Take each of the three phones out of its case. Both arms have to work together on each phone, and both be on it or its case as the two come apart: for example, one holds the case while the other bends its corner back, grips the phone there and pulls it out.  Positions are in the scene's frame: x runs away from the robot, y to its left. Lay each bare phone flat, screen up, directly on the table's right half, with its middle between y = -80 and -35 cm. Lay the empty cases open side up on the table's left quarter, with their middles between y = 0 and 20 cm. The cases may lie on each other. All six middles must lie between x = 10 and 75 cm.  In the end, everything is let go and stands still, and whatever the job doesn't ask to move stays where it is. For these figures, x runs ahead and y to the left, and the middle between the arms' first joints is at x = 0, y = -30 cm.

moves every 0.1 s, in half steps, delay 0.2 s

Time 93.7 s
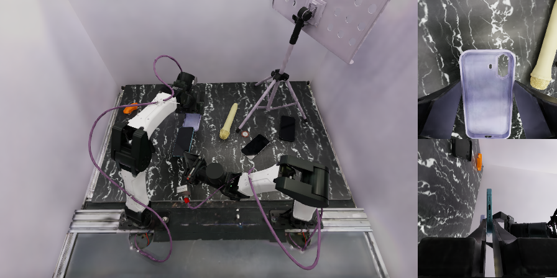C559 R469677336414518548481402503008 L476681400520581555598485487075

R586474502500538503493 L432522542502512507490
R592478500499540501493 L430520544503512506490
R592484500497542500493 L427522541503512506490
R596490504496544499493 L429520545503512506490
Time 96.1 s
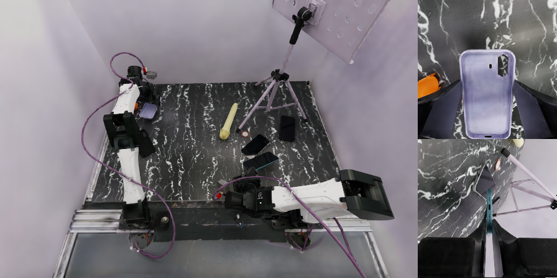C559 R536691328493549587489413548008 L419700431514582555598498478075

R610480495508540474493
R600484497507536476493
R589486497507530479493
R581490497505524477493
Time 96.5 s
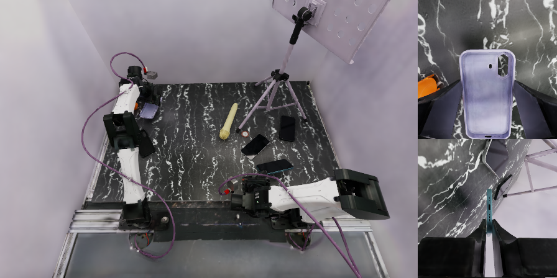C559 R549694326511551585495415552008 L420700431516582555597497476075

R572492497504518476493
R564498497504512473493
R557498499504508473493
R550498500504506473493
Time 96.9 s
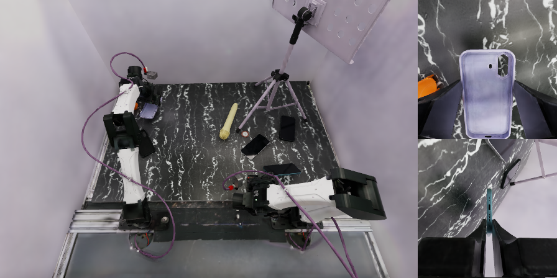C559 R555696325520552583502415553008 L420700431516582555597497476075

R542498502504504476493
R537498505504504479493
R535498504505504480493
R535498504505504480493
